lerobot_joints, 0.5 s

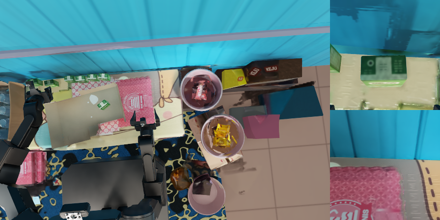R joints 1 6 -1 -114 -5 0 43, 447 -227 171, 94 1 -34, 2 -100 3, 99. L joints 50 -38 -59 76 62 35 -43, 612 306 137, 67 6 -74, 9 -100 0, 64. Camera 342 -328 1377, 9 0 -100, -8 -100 -1
{"right_j1.pos": 0.9, "right_j2.pos": 6.1, "right_j3.pos": -0.9, "right_j4.pos": -113.6, "right_j5.pos": -4.8, "right_j6.pos": -0.1, "right_j7.pos": 42.6, "right_grip.pos": 99, "left_j1.pos": 49.6, "left_j2.pos": -38.1, "left_j3.pos": -58.6, "left_j4.pos": 76.3, "left_j5.pos": 62.4, "left_j6.pos": 35.5, "left_j7.pos": -42.6, "left_grip.pos": 64}

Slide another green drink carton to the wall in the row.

{"right_j1.pos": 0.9, "right_j2.pos": 6.1, "right_j3.pos": -0.9, "right_j4.pos": -113.6, "right_j5.pos": -4.8, "right_j6.pos": -0.1, "right_j7.pos": 42.6, "right_grip.pos": 99, "left_j1.pos": 49.5, "left_j2.pos": -35.4, "left_j3.pos": -58.6, "left_j4.pos": 69.8, "left_j5.pos": 62.6, "left_j6.pos": 32.1, "left_j7.pos": -40.0, "left_grip.pos": 66}
